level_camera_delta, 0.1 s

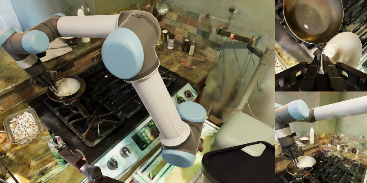R -385 635 686, 32 95 5, 93 -32 16, 5. Camera 1052, 0 69 72, 100 0 0

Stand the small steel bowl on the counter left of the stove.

R433545404499508497495
